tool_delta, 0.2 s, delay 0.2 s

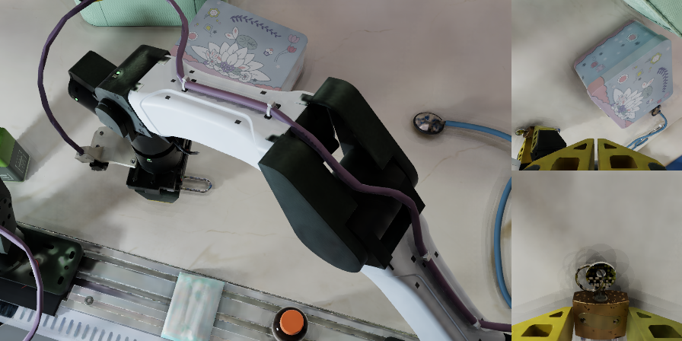R -124 687 302, -3 100 3, 13 -2 99, 29. L -199 529 506, 55 84 -3, 71 -44 55, 0. Camera 701, 0 91 42, 100 0 0

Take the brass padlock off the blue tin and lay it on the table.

R498493501504498500471 L500500500
